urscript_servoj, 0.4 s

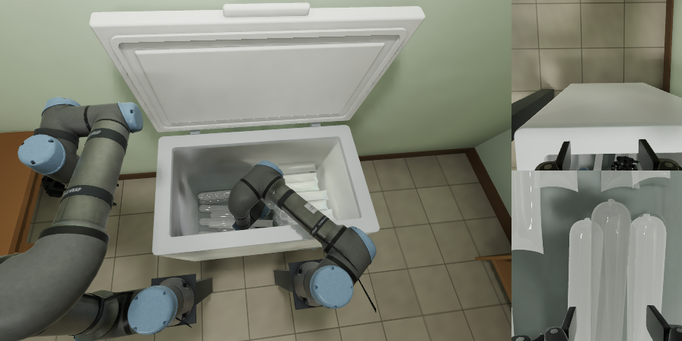R joints -51 -192 -83 7 77 -47, 508 -96 139, 18 -14 -97, 98 -6 19, 64. L joints 93 -79 95 74 90 92, 351 409 910, 0 0 -100, 100 0 0, 64. Camera 78 1 1688, 38 -9 -92, -11 -99 5
servoj([-0.8912, -3.3433, -1.4482, 0.1301, 1.3444, -0.8205]) # right
rq_move(67) # right
servoj([1.6169, -1.3810, 1.6652, 1.2880, 1.5737, 1.6111]) # left
rq_move(68) # left

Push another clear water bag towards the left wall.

servoj([-0.8854, -3.3168, -1.4802, 0.1374, 1.3429, -0.8150]) # right
rq_move(68) # right
rq_move(69) # left
